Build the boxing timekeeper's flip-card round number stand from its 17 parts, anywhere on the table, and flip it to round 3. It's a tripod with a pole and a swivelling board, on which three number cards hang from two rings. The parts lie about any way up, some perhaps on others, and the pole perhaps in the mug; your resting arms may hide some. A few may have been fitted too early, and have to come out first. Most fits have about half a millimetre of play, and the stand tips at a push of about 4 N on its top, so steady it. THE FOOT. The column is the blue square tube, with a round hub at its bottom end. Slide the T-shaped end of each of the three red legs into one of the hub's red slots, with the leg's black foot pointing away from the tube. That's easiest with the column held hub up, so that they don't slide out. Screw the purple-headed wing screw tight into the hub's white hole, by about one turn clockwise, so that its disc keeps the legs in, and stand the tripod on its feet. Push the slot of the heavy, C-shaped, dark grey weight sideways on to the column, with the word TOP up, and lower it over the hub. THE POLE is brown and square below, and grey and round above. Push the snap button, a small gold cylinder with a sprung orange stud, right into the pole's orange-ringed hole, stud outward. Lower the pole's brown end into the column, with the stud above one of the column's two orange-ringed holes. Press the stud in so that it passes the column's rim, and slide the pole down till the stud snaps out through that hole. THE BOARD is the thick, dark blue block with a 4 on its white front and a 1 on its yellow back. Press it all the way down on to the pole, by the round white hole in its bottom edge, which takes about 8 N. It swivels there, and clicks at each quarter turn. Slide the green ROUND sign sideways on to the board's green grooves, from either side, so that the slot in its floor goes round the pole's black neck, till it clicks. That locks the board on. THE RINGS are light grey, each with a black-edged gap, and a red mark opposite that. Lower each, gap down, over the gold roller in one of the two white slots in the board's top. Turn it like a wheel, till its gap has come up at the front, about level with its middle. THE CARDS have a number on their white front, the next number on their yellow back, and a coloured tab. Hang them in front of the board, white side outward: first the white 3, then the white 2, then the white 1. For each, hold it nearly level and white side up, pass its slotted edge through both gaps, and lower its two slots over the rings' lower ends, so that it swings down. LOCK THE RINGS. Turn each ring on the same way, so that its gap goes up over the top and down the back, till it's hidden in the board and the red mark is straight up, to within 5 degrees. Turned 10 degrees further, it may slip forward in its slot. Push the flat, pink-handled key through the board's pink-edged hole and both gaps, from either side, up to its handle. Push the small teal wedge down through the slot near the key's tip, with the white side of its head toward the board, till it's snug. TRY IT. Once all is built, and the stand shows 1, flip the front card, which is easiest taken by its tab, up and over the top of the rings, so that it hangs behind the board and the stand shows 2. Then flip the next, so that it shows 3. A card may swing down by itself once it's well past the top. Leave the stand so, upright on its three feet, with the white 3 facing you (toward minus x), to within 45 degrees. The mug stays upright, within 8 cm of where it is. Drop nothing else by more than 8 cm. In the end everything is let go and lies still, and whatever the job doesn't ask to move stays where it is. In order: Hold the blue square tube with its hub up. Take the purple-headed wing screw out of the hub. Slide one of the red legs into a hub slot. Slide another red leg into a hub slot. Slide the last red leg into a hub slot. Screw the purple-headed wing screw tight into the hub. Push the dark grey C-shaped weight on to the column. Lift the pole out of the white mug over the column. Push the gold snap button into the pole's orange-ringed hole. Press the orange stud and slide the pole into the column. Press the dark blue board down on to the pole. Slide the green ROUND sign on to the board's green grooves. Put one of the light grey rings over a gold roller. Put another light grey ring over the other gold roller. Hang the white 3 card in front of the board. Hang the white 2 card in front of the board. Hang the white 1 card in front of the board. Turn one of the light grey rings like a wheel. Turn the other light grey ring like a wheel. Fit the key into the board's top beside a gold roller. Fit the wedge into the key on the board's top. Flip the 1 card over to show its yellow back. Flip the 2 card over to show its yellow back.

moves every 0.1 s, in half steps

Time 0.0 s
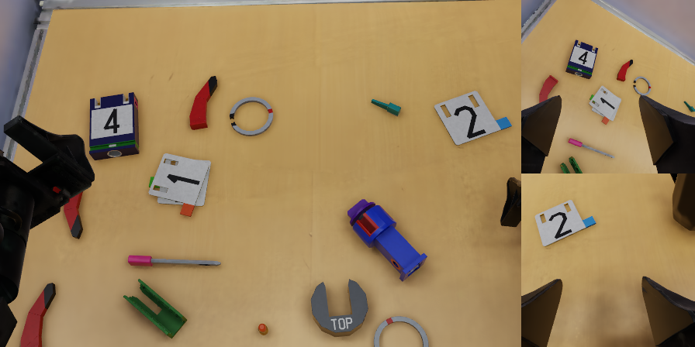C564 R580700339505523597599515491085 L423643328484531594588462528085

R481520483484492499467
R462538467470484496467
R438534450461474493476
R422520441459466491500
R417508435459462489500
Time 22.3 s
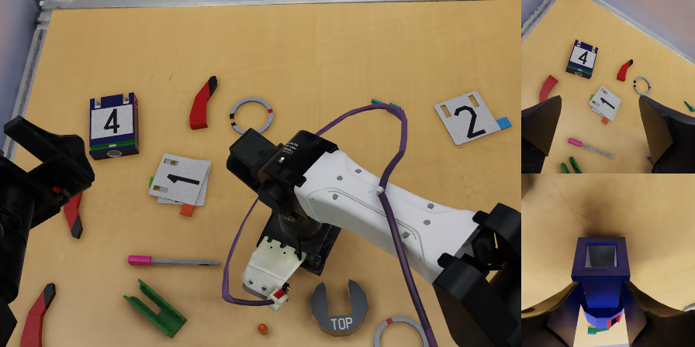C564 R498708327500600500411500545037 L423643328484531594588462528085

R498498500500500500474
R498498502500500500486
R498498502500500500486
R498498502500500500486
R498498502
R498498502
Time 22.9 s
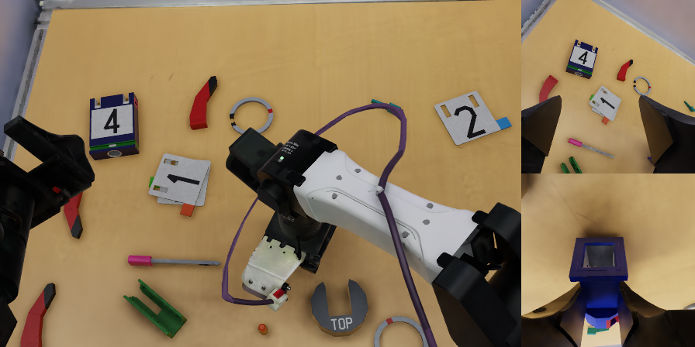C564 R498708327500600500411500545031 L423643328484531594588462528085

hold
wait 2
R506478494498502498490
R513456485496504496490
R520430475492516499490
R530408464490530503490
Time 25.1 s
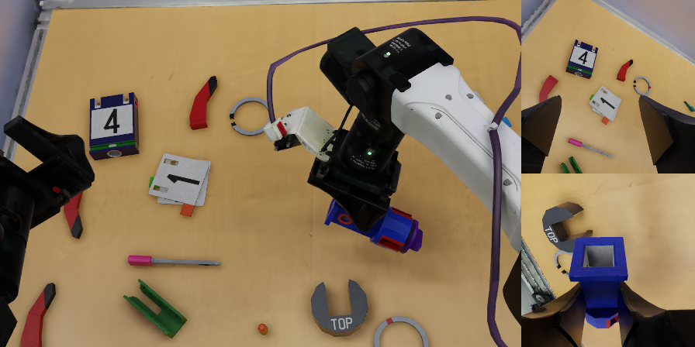C564 R513686321464590474531538587031 L423643328484531594588462528085

R491476489444582504490
R487474493442582504490
R486470495442580506490
R482466499440580508490
R480462501438580508490
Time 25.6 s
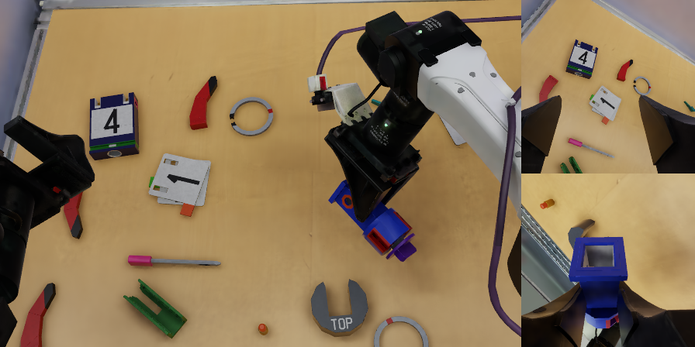C564 R514686324451582470565557550031 L423643328484531594588462528085

R476462508437578510490
R475462512435576510490
R471460516433576513490
R469458520433574513490
R470456524431574515490
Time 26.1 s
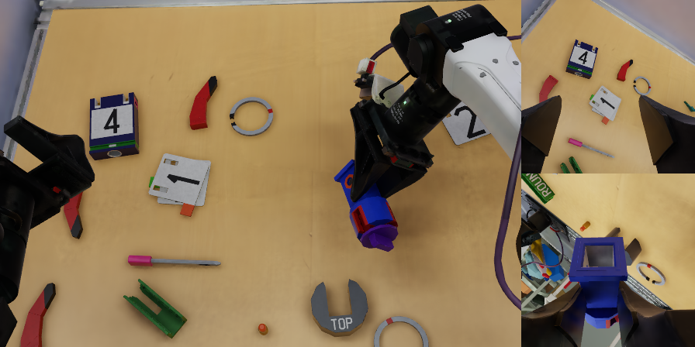C564 R514684329437572470576565498031 L423643328484531594588462528085

R470456526429572515490
R472458526427570517490
R474462524423566517490
R477464518427560517490
R479464517431554519490
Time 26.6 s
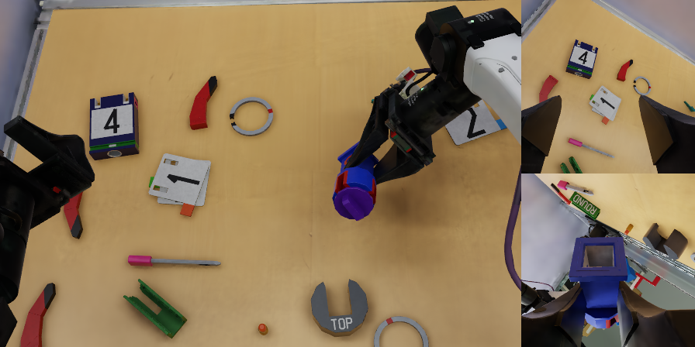C564 R512682334426561474565559452031 L423643328484531594588462528085

R484466507443542518490
R488462501455532517490
R490458497471520516490
R488456495481514517490
R487454493489508517490
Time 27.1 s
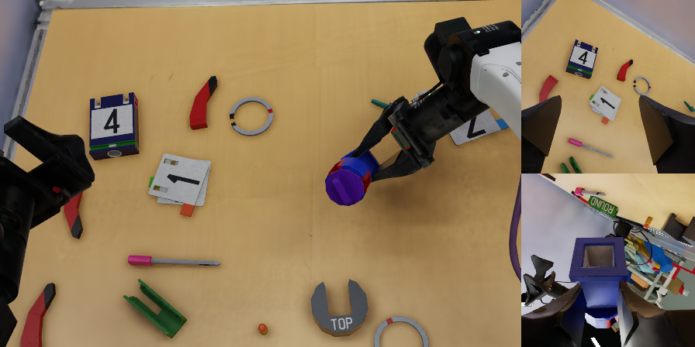C564 R512684336421555475554545429031 L423643328484531594588462528085

R489456491491506517490
R489454491493504517490
R489454489493504517490
R491458491493504515490
R493462490497504512490
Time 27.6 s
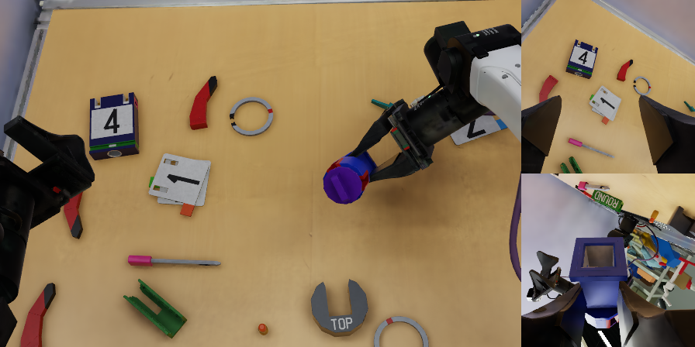C564 R511682336418551474551544426031 L423643328484531594588462528085

R496464494501502508490
R498472498502500506490
R498484502
hold
R500504502
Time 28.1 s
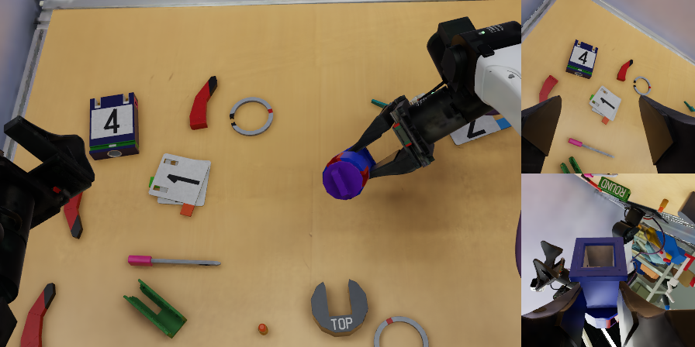C564 R510677335416548475548546426031 L423643328484531594588462528085

R500506502
R500508502
R500508502
R500510502
R500512500
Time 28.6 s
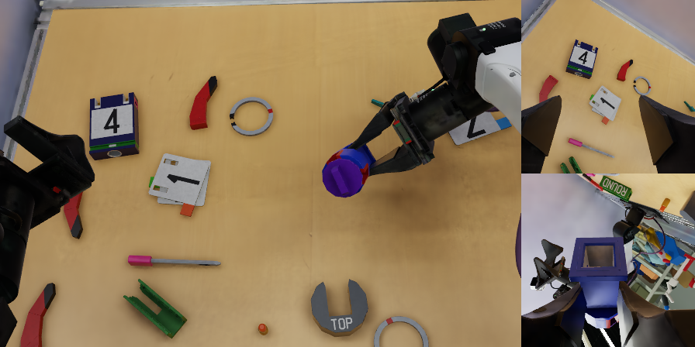C564 R510676335416548475548547426031 L423643328484531594588462528085

R500514500
R500514500
R500512500
R500512500 L510508493490510523460
R500512500 L521518485479518544460
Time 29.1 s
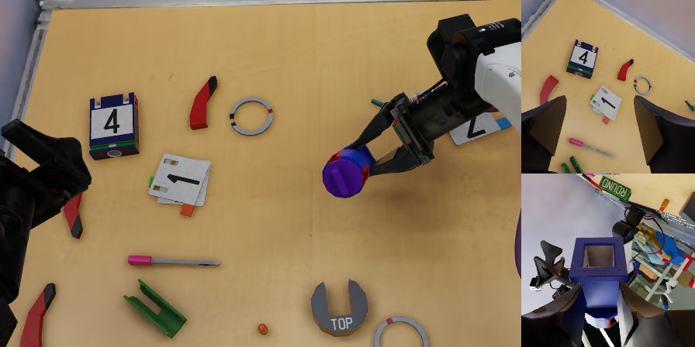C564 R510677335416548475549547426031 L424644328485532593590465527060

R500508500 L543518479471534568460
R502506500 L556510474468544582487
R502502500 L560496472472550588491
L560492470476554592500
L558492470480556592500
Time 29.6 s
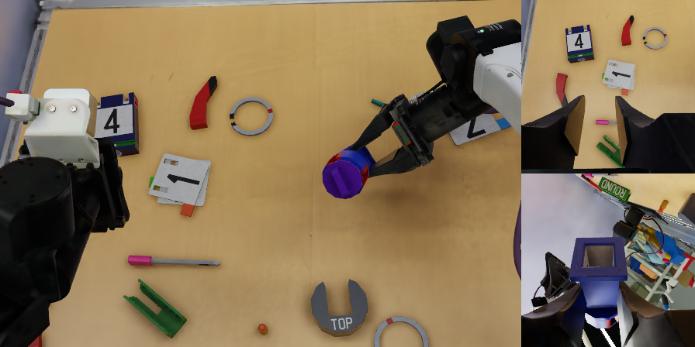C564 R510678335416548475549546426031 L440647324500545589599511495034

L556492470482558593500
L556488472486560591500
L556488474488562591500
L559490476492564591500
L559490476494566591500
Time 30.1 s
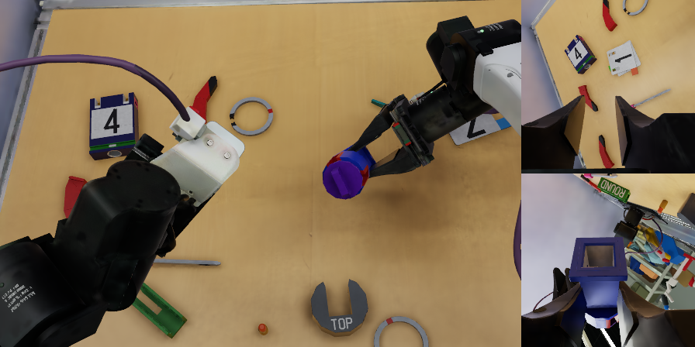C564 R511678335416548474549546426031 L457647319512555582570554453034

L561488476498568588500
L561486478502570586500
L563486478506572586500
L563486480508574586500
L567486481510574584500
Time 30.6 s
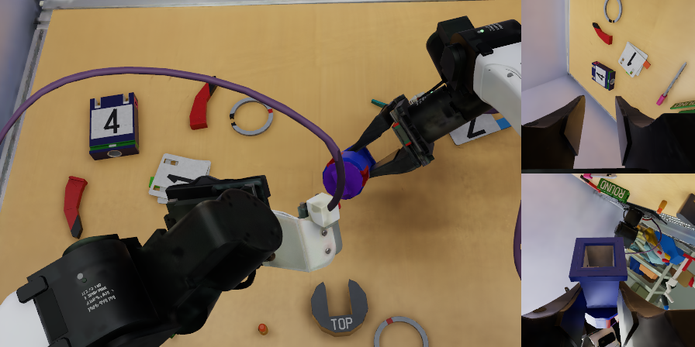C564 R511678335416548474549546426031 L474647314521564574510574433034

L567486483512576583500
L569488485514578581500
L571490487516580581500
L577494489517582579500
L584498490517584577500
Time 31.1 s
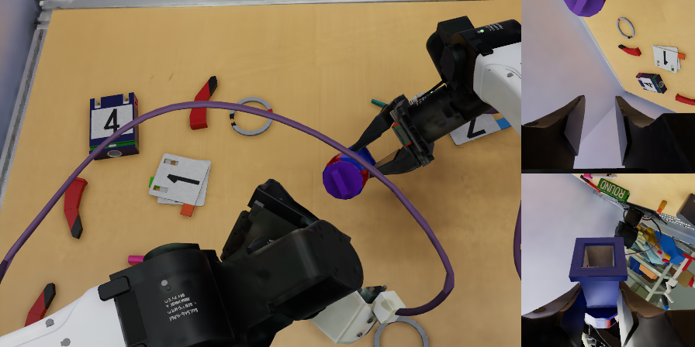C564 R511678335416548474549546426031 L489648312524569568447568450034

L590506496519584573500
L596512501519584567500
L583526518515566551500
L574534533513550537500
L545534537507528522500
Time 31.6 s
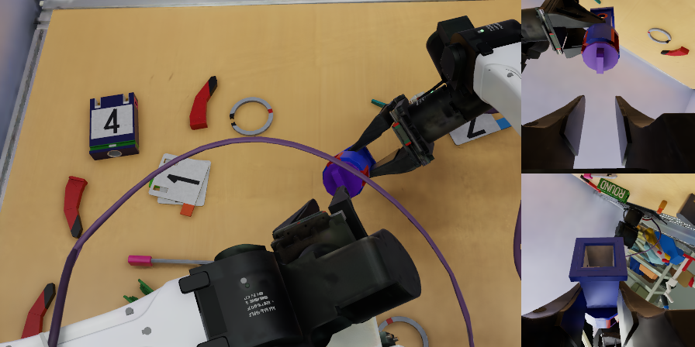C564 R511678335416548474549546426031 L505654313526573563413546483034

L520538535503512514500
L500528526501502508500
L495522514500500506500
L496516506
L494514504
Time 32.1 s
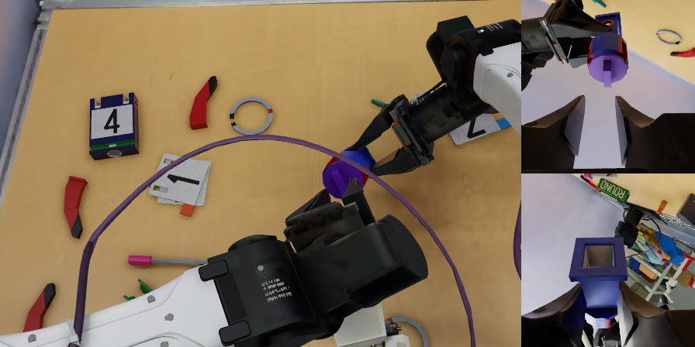C564 R511678335416548474549546426031 L507656317527572564412545487034

L492512505498502506500
L492512505498500506500
L492512505498500506500
L492508503
L494508500
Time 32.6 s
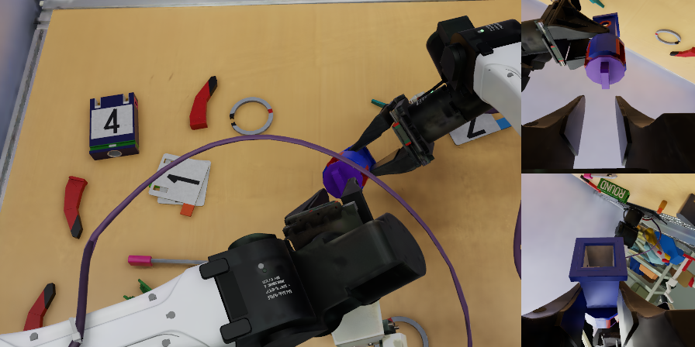C564 R511678335416548475549546426031 L506657317526573563411543487034

L496506500
hold
hold
hold
hold
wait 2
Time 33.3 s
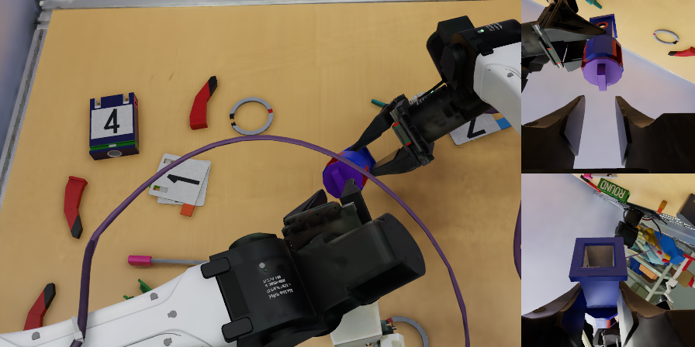C564 R511678335416548475549546426031 L506658317525573563410542487034

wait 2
L501506510498498500500
L503512518
L503516522496496500500
L509512521
L515506517500502496500
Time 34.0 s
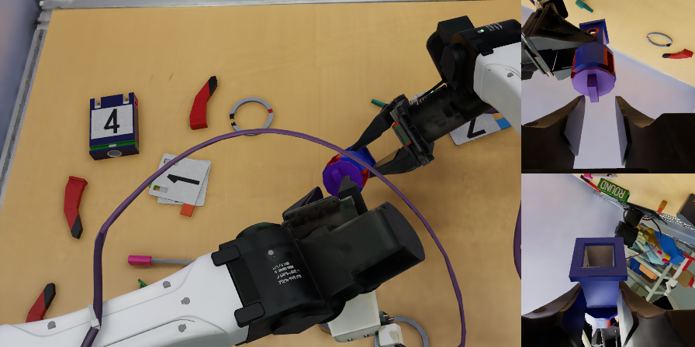C564 R511678335416548475549546426031 L505662320521576561409538483034

L519498515501502492500
L519496515503502492500
L515500513504502494500
L513504511
L511502509
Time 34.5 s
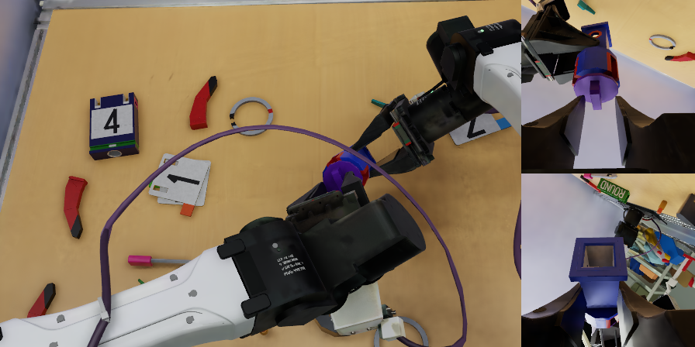C564 R511678335416548475549546426031 L506664322522576561409539484034

L508500505
L508498503
L508498503
L506498504
L506498504
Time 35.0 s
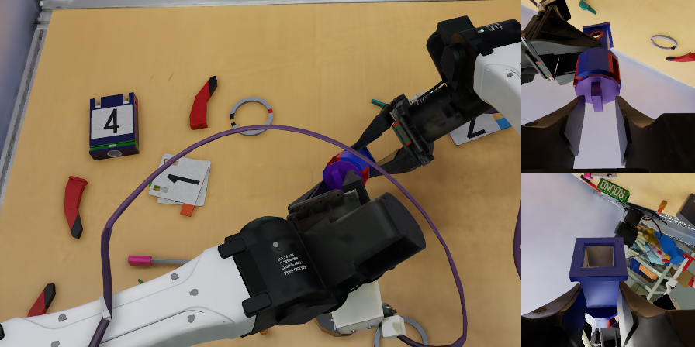C564 R511678335416548475549546426031 L507664323523575562410540485034

L506500502
L504498502
hold
hold
hold
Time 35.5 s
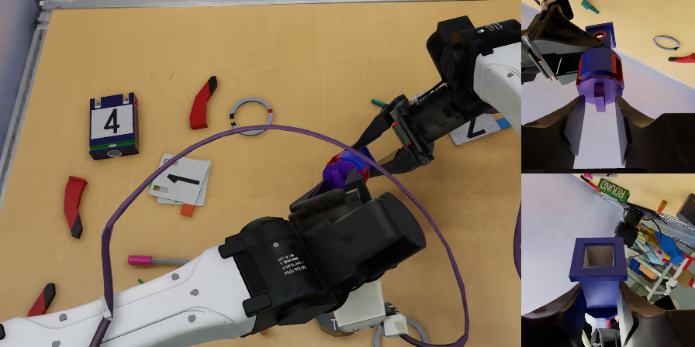C564 R511678335416548475549546426031 L507663323524575562410541485034

L500500500498500500465
L500500500500498500465
L500500500500498500478
L500500500500498500492
L500500500500500500492
L500498500500500500492
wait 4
L496500498491482485492
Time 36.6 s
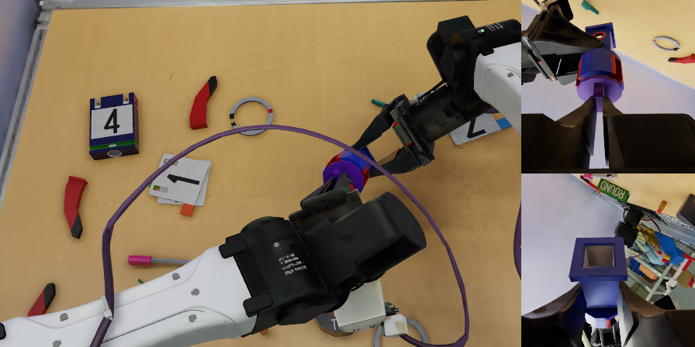C564 R511678335416549475549546426031 L507664323524575562410541485009

L494504496484466469492
L496502494477446453492
L497504490474434442492
L497502492472426438492
L494504494472422436492
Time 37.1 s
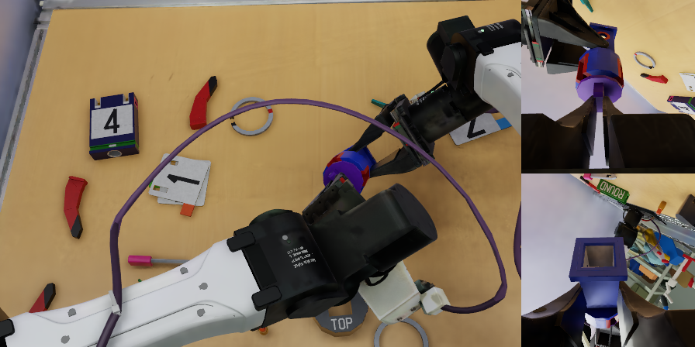C564 R511678335416549475549546426031 L508663323525575562433560455009

L496502494472422436492
L496502494472422436492
L498502494472422436492
L498502494472422436492
L498502494472422436492
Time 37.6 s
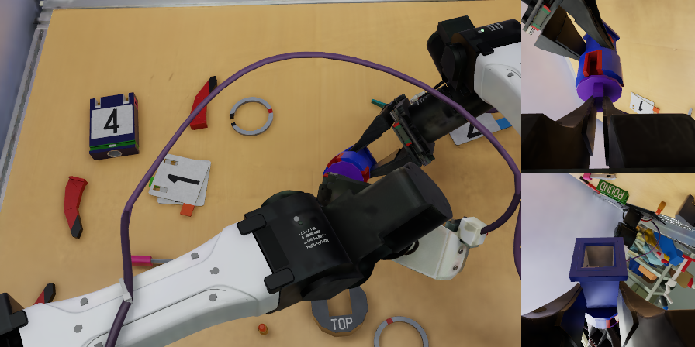C564 R511678335417549475549546426031 L508663323525574563484567428009

L500502494472422436492
L500502494469422434492
L502502494469422434492
L502502494471424434492
L502500494471424434492
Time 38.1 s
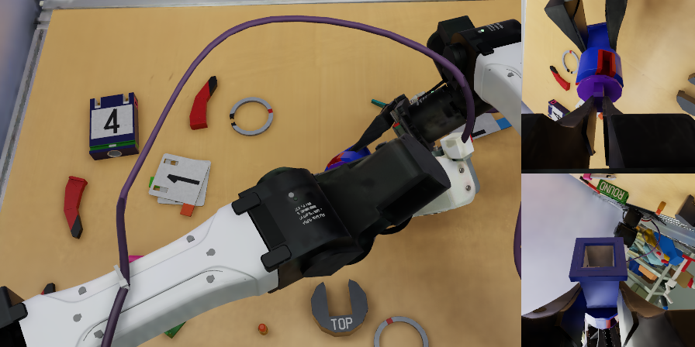C564 R511678335417549475549546426031 L508662324524573564540552425009

L504500494471424434492
L504500496471424432492
L504498496471424432492
L504496496471424432492
R498494496 L504494496471424430492
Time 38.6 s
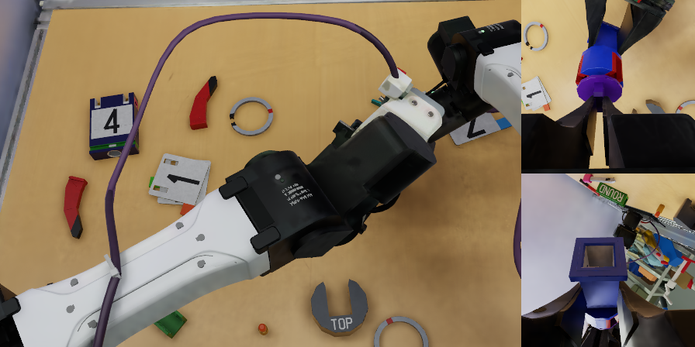C564 R511679336417550475550546426031 L508663325522573565583521448009

R498492496 L504490494471424428492
R498490496 L502488494471424428492
R496490496 L501488492471424428492
R496490496 L501488492473424428492
R496492496 L503488492475424428492
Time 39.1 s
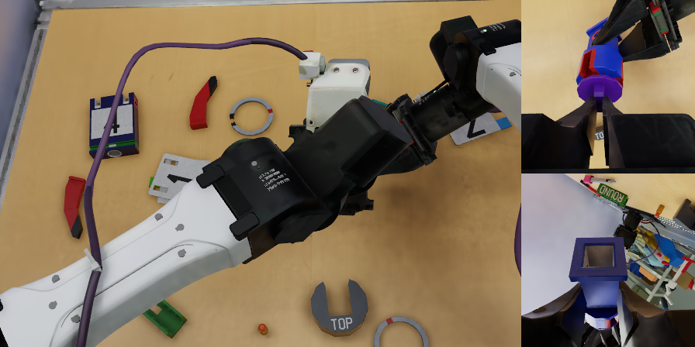C564 R512679336417550475549546426031 L507662325521574564598482489009

R496492496 L504488494475424426492
R496492496 L502488494475424426492
R496492496 L502486496475424426492
R496492496 L504486496475424428492
R498494498 L502488494477426431492
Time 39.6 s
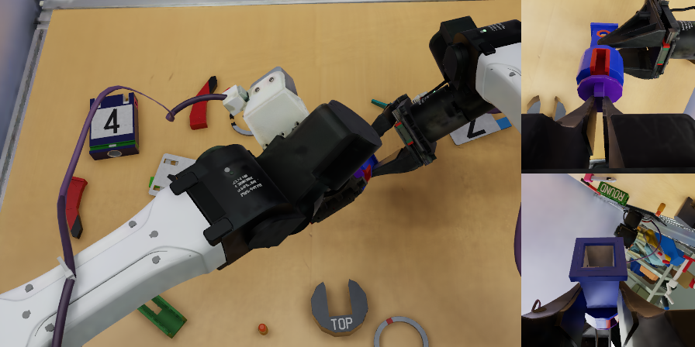C564 R511679336416549475549546426031 L507662325520575563579450535009

R498496498 L502490494479430433492
R498496498 L499492492482442443492
R500496498 L499492492485454455492
L501490486490472469492
L503486480495486480492
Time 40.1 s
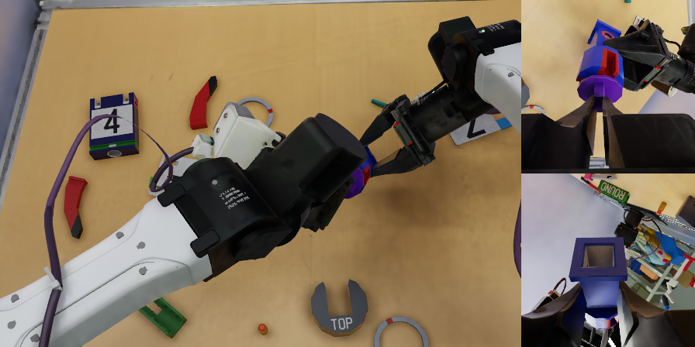C564 R511679336416548475549546426031 L506662325520576562550438560009

L503486480497496486492
L501488482499500490492
L501490486499500492492
L501490486500502494492
R502504500 L501492486
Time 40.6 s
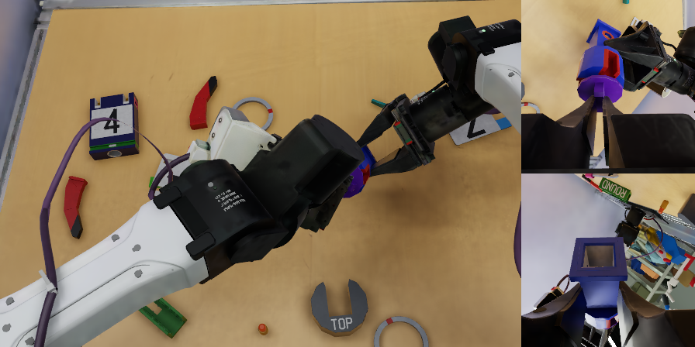C564 R511678336416548475548546426031 L506662325520576562546437562009

R502504500 L501492486
R502504500 L501492486
R502506502 L501494488
R504508504 L503496490
R504510504 L503498492
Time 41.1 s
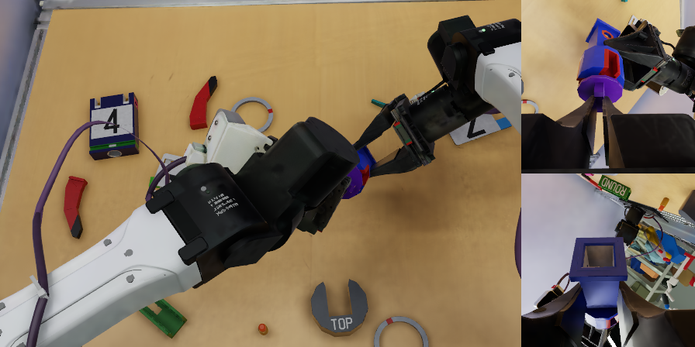C564 R511677335416548474549546426031 L505661324521575563545436562009

R504510506 L504500494
R504510506 L504500494
R502510506 L502500496
R502510504 L502500496
R500510504 L502500496
R500510504
R500510504
R500508502
R502508502 L502500498500500500522
